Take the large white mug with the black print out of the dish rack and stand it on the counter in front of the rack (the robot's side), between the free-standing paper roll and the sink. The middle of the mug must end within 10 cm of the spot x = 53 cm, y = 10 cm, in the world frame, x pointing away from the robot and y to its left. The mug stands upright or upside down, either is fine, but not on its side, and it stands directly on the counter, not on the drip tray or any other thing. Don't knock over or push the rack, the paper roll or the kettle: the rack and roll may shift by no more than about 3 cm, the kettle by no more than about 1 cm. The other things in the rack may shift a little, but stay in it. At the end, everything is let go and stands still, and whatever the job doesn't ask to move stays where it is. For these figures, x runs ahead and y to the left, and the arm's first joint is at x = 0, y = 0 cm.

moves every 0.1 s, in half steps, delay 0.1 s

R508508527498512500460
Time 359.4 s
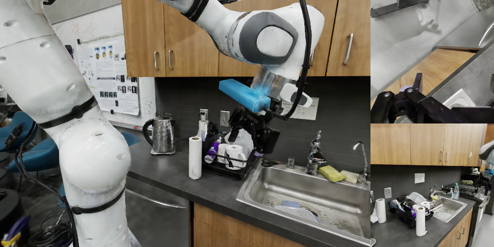C514 R536554370471594517467473590089e444454328

R519518555496526501460
R523522568494530501460
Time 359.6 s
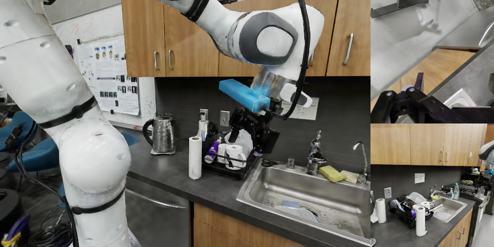C514 R536554371471594517469474591081e445454328

R527528580492534501460
R531530587492538501469
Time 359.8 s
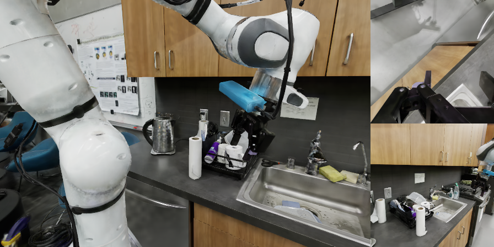C514 R537556376472594518476475594063e447454330

R530524579494536501478
R533522583494538503488
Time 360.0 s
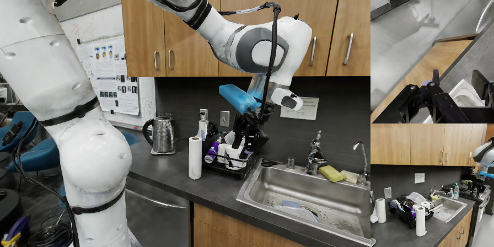C514 R539558382474595519484477596044e449453332

R537522586492540503500
R536518579494536501500
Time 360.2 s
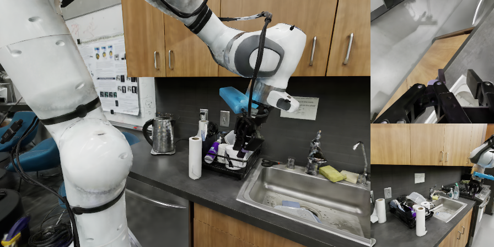C514 R540560387475595519493478597036e452453335

R537520584492536501500
R537522588494540501500
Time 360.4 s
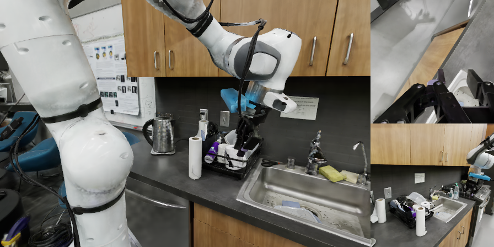C514 R542562393477595519502481598037e454453337

R535520581494536501500
R535522585494538503500
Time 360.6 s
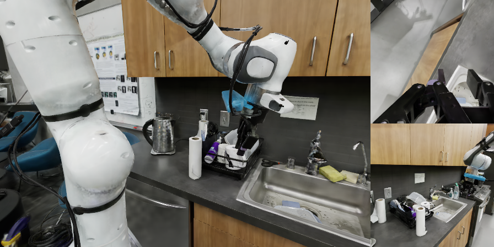C514 R544564398479596520511482598037e457453340

R538524590494540503500
R535522581494536503500
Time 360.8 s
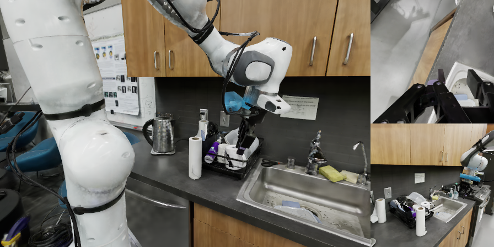C514 R546565404480596520519484597037e460453343

R537524586494538503500
R538524590494540503500
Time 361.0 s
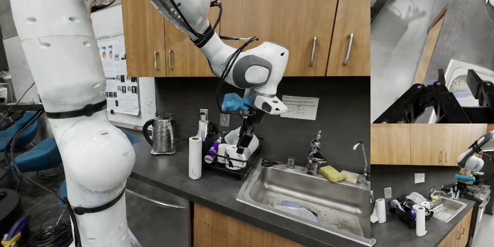C514 R548567409481596519528486595037e463454346

R535522583494536501500
R536524590494538501500
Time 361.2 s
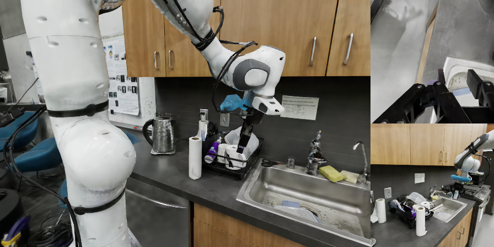C514 R550569415483597519537488592037e466455349

R536526594494540501500
R535522583496536501500
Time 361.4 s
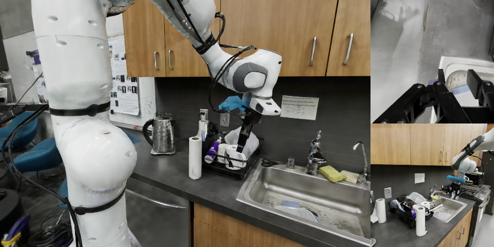C514 R552571420485597519545490589037e469456352

R535524587494538503500
R538526590494540503500
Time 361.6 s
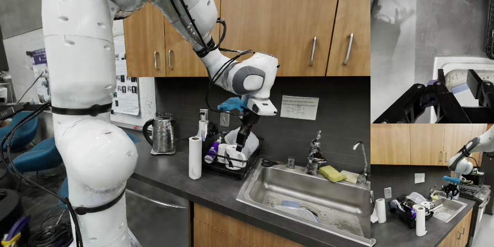C514 R554573426486597519553491585037e472457356

R537522582494536501500
R539526586494538501500
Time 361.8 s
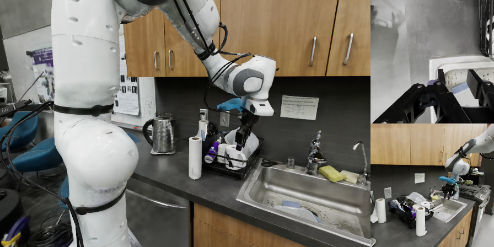C514 R555574432487597519560493579037e475458359

R539528588492540501500
R538526580492536501500
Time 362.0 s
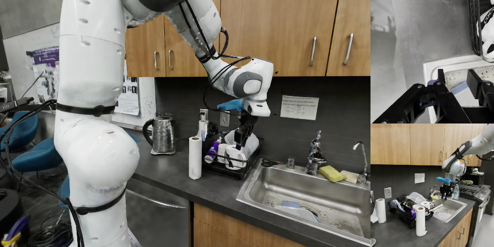C514 R558576439488597519570494572037e478461363

R539526584490536501500
R539526582490536499500
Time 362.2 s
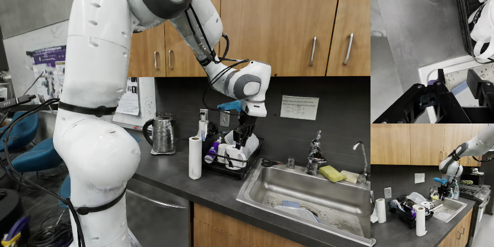C514 R559578443489598518574496567037e480462366

R538524578490534499500
R531520557492524499500
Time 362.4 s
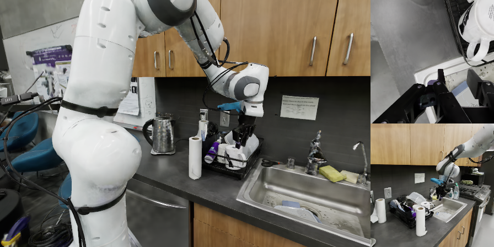C514 R561579449490598517580497560037e482464370

R530516548494520499500
R529514540494518499500
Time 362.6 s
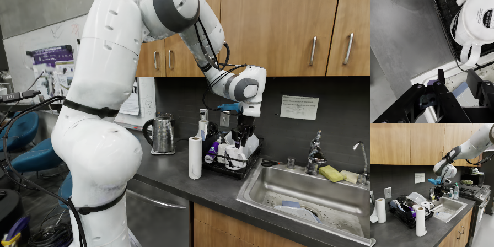C514 R562581453491598517583498555037e484467373

R527510536494518499500
R524508533494516499500
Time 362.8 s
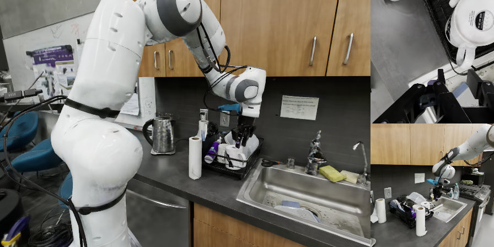C514 R563582456492598517586499552037e486468375

R521508527494514499500
R517506523494512499500
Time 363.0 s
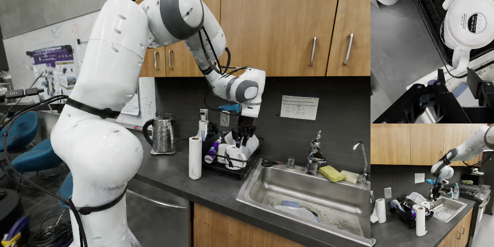C514 R564583459492598517587499549037e487470376

R515506520494512499500
R514506518494510499500
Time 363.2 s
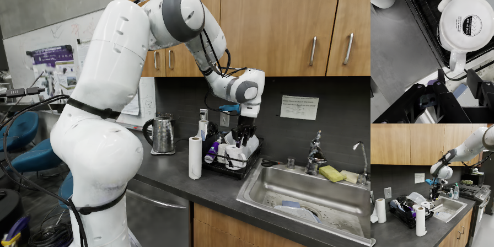C514 R565583460493598516589499546037e487471378

R514504518494510499500
R513504512494508499500
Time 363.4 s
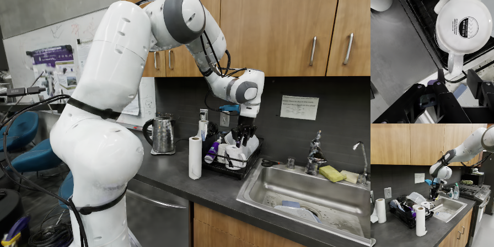C514 R566584462493598516590499544037e488471379

R511502508494506499500
R508500503494504501500
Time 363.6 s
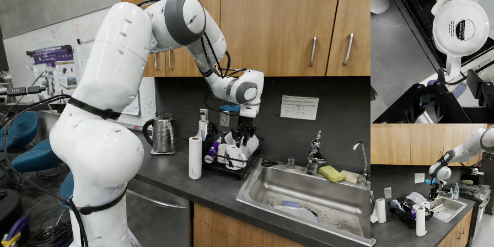C514 R566584463494598516590499543037e488472379

R506498501494502501500
R506498499
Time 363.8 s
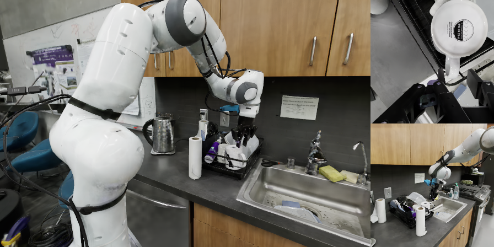C514 R566584463494599516591499542037e488473380

R505498497
R502498498
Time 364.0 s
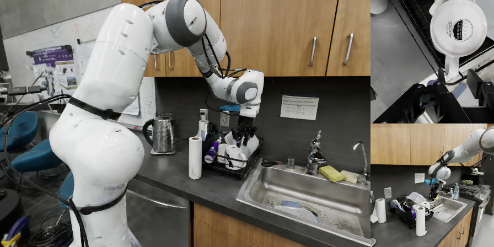C514 R567584463494599515591499542037e488473380

hold
hold
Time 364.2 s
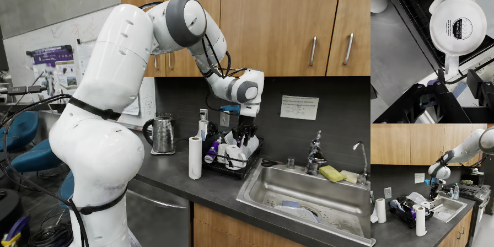C514 R567584463494599514591500542037e488473381

hold
hold
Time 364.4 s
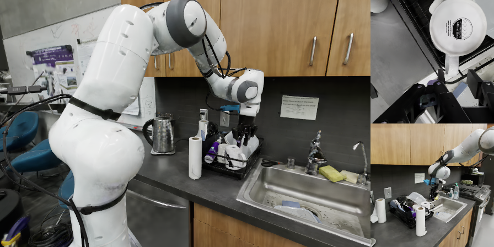C514 R567584463493599513591500542037e488473381

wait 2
R505522511500504500500
R509544521502508500500
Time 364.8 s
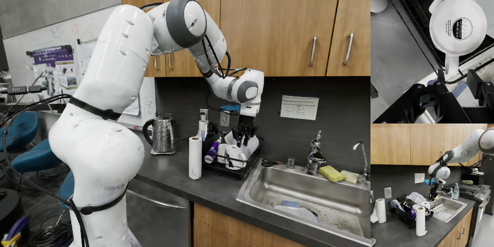C514 R567584463493599513591501541037e489474381

R509564523502508498500
R507570521502506498500
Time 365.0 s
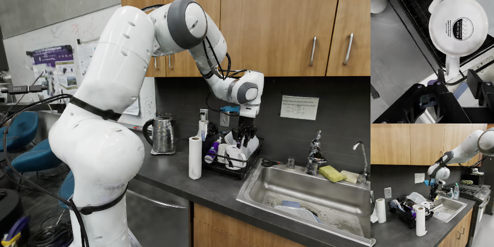C514 R567587464493599513592501540037e489475382

R507564519
R506542517505502497500
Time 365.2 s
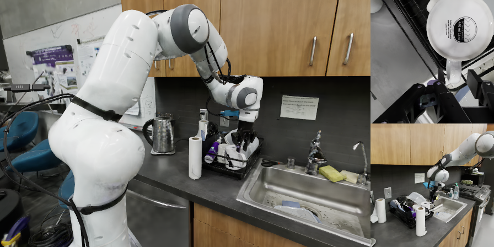C514 R567592464493599511592502539037e491477384

R506530515506502497500
R506524515506502497500
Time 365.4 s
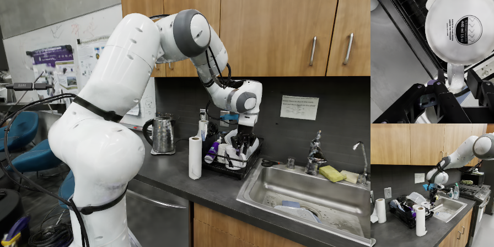C514 R567596464493599511592502539037e492479386

R504522513508502499500
R502522512508502499500
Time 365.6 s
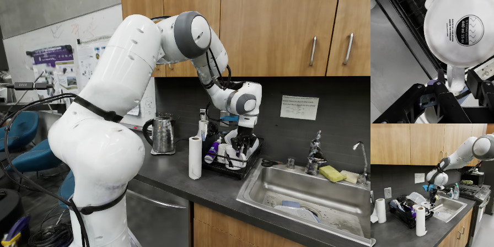C514 R567598464493599511592502539037e492479386

R502522512508502499500
R502522514508502499500
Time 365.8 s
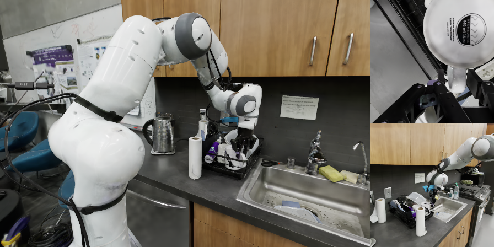C514 R567599464493599510592502539037e492480387

R502522514508502499500
R500518514508502499500
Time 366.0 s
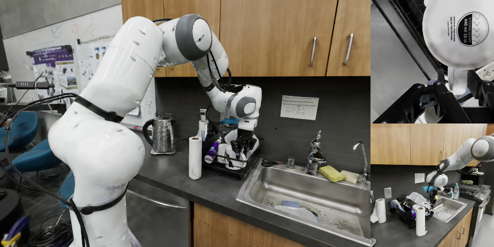C514 R567601464493599510592502539037e493481387

R500512514508502499500
R500506514508502499500
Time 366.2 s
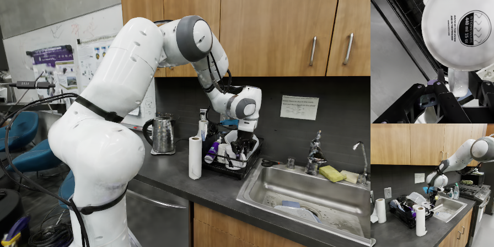C514 R567602464493599510592502539037e493481387

R500502514508502499500
R500502514508502499500
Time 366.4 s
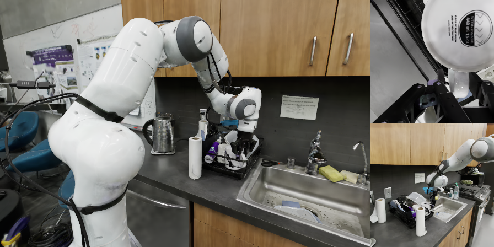C514 R567602464493599510592502539037e493481387

R500502514508502499500
R500502512508500499500
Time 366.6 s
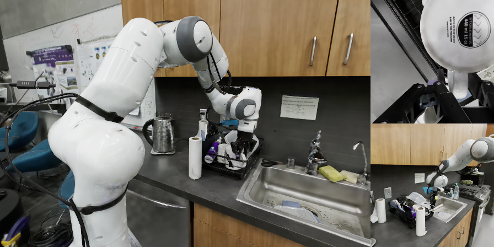C514 R567602465494599511593502538037e493481388

R499502508
R498502502
